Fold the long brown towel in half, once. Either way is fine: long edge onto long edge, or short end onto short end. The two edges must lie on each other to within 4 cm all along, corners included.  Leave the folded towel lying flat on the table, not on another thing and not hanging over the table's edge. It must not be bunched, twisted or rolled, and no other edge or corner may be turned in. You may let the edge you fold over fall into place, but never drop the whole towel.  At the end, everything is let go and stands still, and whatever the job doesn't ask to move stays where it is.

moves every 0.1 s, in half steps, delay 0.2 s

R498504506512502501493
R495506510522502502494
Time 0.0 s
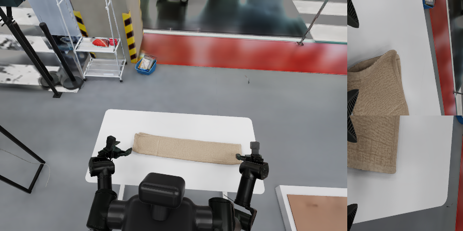C555 R630833396507577564600494497096e583784286 L427831412543559568587493452097e421792287

R491520507532506503484
R491522511541508505487
R488532505543508507481
R492532505543508507486e465514465
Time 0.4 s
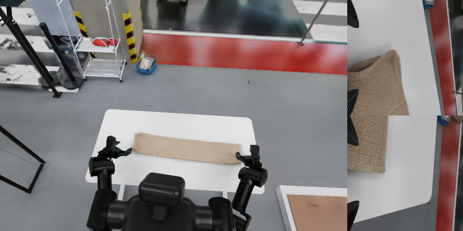C555 R630832400508562578600494495087e576788282 L427831412543559568587493452097e421792287

R496532498533506505486e490504471
R499530492522504504491
R498514498512502501495
R500510496
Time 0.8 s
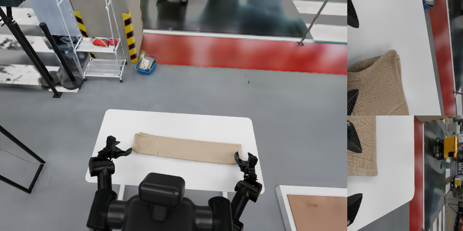C555 R628836402510538592599499490068e569791277 L427831412543559568587493452097e421792287

hold
hold
hold
R500504496500500500486
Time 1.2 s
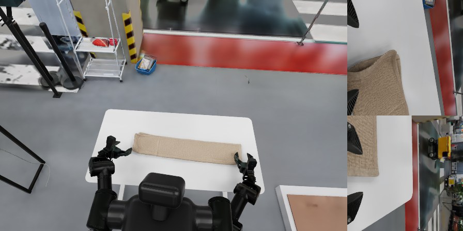C555 R628838401510536593599500489065e568791277 L427831412543559568587493452097e421792287

R498510494500500500486
R497516490498502502475
R497518488498502502481e520494478
R499516492500500500488e528492478
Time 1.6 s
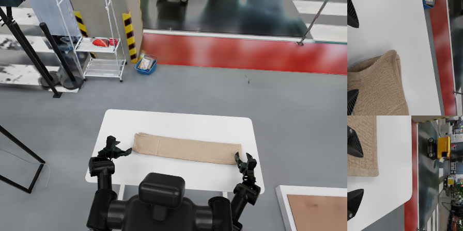C555 R628838401511535593599500489053e568791276 L427831412543559568587493452097e421792287

R498520494498498498495
R498520498
R498516500
R498514502e520494496
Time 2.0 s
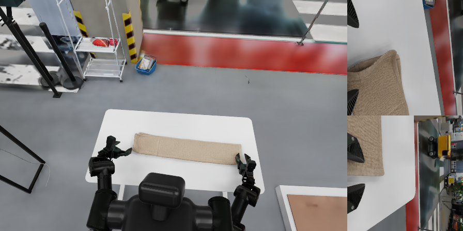C555 R628841400511536593599500488038e571790274 L427831412543559568587493452097e421792287

R498514502e524492496
R498520496
R498522496
R498524496
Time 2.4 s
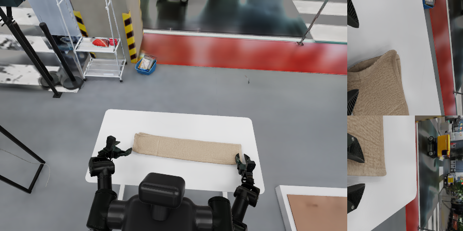C555 R628843400512535593599500488038e573789274 L427831412543559568587493452097e421792287

R500500500500500500500
R500500500
hold
R500504498
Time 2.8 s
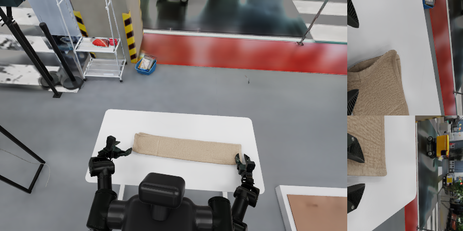C555 R628844401512534593599500488038e574789274 L427831412543559568587493452097e421792287

R500502496500500500478
R500502494500500500478
R500502494500500500467
R500502494500500500477
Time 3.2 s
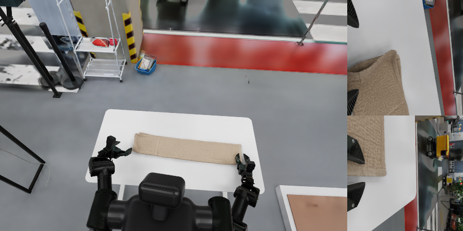C555 R628844400512534593599500488028e574789274 L427831412543559568587493452097e421792287

R498504496498500500487e511496491
R498504498498500500490e511496491
R498504498498498500490
R498504498500500500490
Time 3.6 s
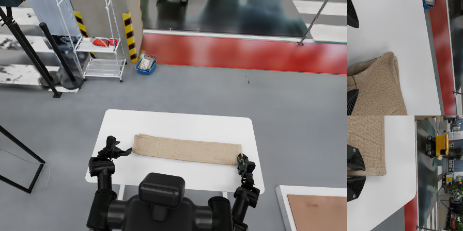C555 R628843400512534593599500487010e574789273 L427831412543559568587493452097e421792287

hold
hold
R500482500500500502506
R502464502
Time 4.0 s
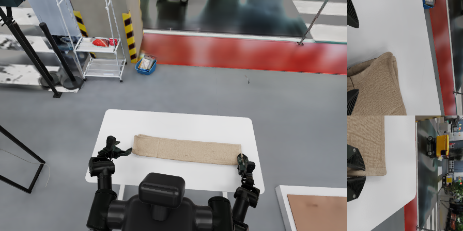C555 R628844400512534593599500487010e575788273 L427831412543559568587493452097e421792287

R511428509500498498500
R517404513502496498500
R528372520504496498500
R534364521
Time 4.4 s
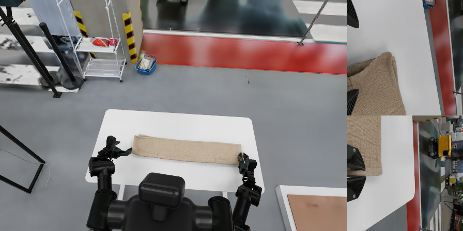C555 R628836400510536593599501488011e577788270 L427831412543559568587493452097e421792287

R538350529504496496500
R539350531504494496500e560468521
R541346533504496496500
R539348533504496496500
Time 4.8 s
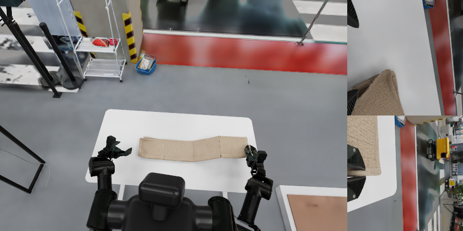C555 R634813404508537593600502491011e585784271 L427831412543559568587493452097e421792287

R533346535504496498500
R529346536504496498500
R517342537506496498500
R509342535506496498500
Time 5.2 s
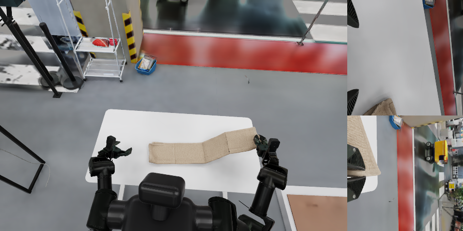C555 R641787409506538592600502493011e596775278 L427831412543559568587493452097e421792287

R477350532504496496500
R448360530504496496500
R406394524504494498500
R381422514504496498500
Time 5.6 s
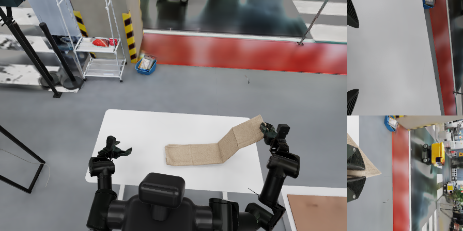C555 R640760415504538592600502495012e604766289 L427831412543559568587493452097e421792287

R360446511503496492500
R356456512505496484500
R352470510505496482500
R352480510504496480500
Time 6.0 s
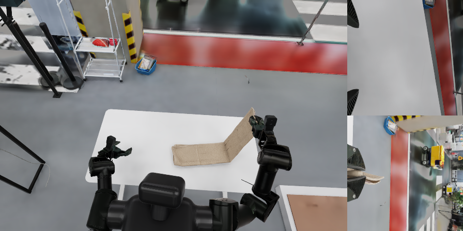C555 R618748417505538592600497495011e600766299 L427831412543559568587493452097e421792287

R352494510504496480500
R356508506502496480500
R354526506501496482500
R358532506501496482500
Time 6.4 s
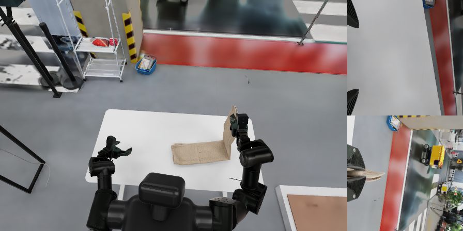C555 R591747418511536593598483495011e592770306 L427831412543559568587493452097e421792287

R358544506501494482500e453522518
R362552505501494482500
R370566503498496478500
R370576503498496476500
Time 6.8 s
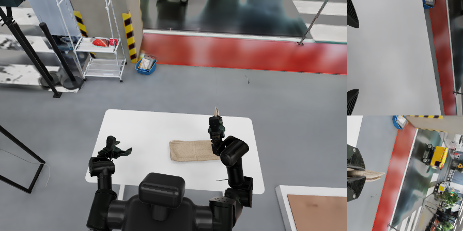C555 R565755419515534593595469496011e583774310 L427831412543559568587493452097e421792287

R378586502498496474500e476508506
R384594500498496474500e479504510
R398600500498496472500
R402602502500496472500
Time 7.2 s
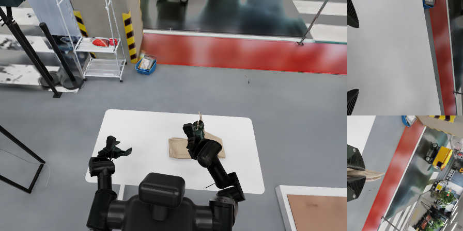C555 R542770420521532592588453496011e575778311 L427831412543559568587493452097e421792287

R408610502500496472500
R416614499498498472500
R424618498498498472500
R426618500500498472500
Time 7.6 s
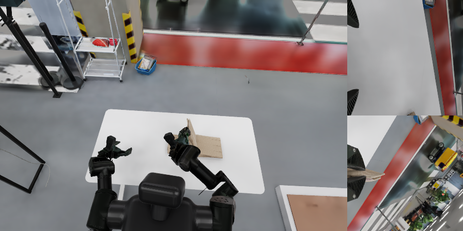C555 R525792421527528592577436497010e567779313 L427831412543559568587493452097e421792287

R442612501500498474500
R452610498498498476500
R466590501498498480500
R472578498499498484500
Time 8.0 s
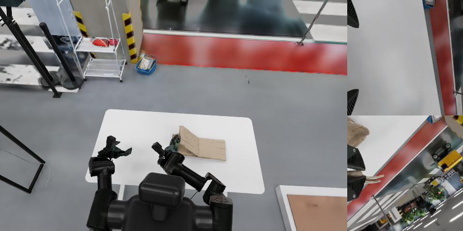C555 R513815421531523592563423497010e555781315 L427831412543559568587493452097e421792287

R482554501499500488500
R486544501499500490500
R490520503
R492506501
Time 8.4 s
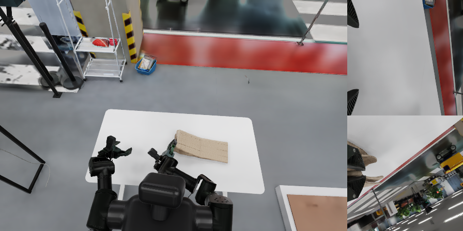C555 R509830420533520592554416499010e545782315 L427831412543559568587493452096e421792287

R494496502
R496496502
R496496502
R496496502
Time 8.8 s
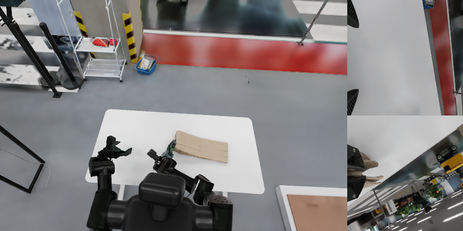C555 R508832420534520592553415499010e543781315 L427831412543559568587493452096e421792287

R498496502
hold
hold
hold
R494500500500500500518
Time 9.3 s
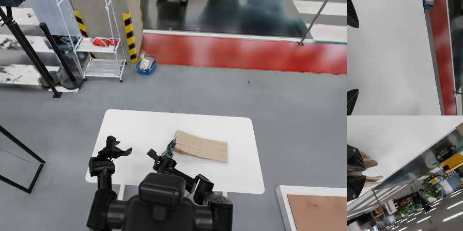C555 R507831421533519592553415499010e543781315 L427831412543559568587493452096e421792287

R490500499502498500518
R477488492501498510523
R471478486500500520514
R469452470501502536525
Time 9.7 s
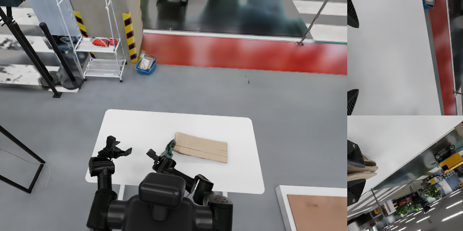C555 R506831421532519593555416498024e543781315 L427831412543559568587493452096e421792287

R476434456500502546520
R490422449500500550531
R504420448500500550523
R514436455501502540525
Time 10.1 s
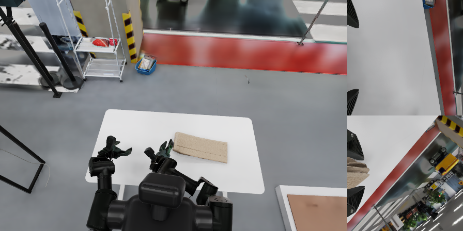C555 R498819414526527593575434498050e548784310 L427831412543559568587493452096e421792287

R515450463501502532516
R512478479499502516510
R509494493
R506504498
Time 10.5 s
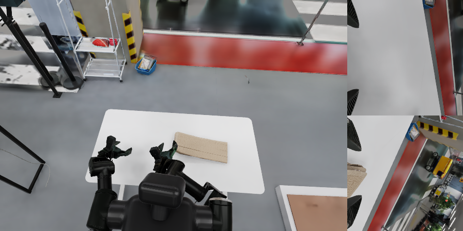C555 R499807406518532593590456498077e557787303 L427831412543559568587493452096e421792287

R504504500
R504504500
R504502500
hold
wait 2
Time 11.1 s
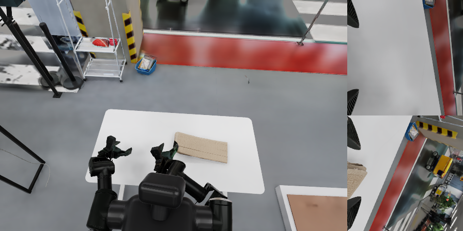C555 R500807406518532593590456497079e557788302 L427831412543559568587493452096e421792287

hold
hold
hold
hold
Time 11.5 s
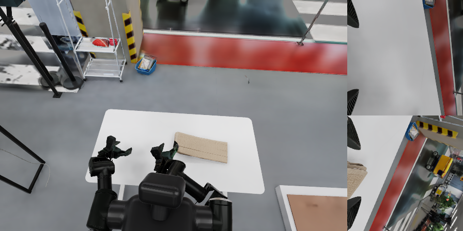C555 R500807406518532593590456497079e557788302 L427831412543559568587493452096e421792287

hold
hold
hold
hold
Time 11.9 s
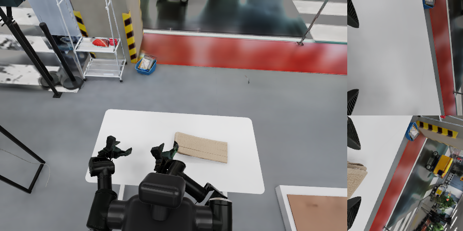C555 R500807406518532593590456497079e557788302 L427831412543559568587493452096e421792287

hold
hold
hold
hold
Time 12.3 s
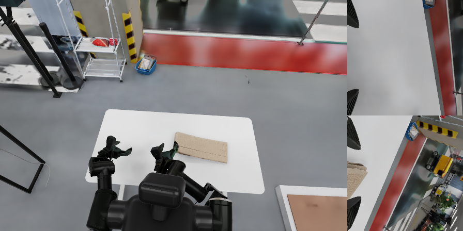C555 R500807406518532593590456497079e557788302 L427831412543559568587493452096e421792287

done
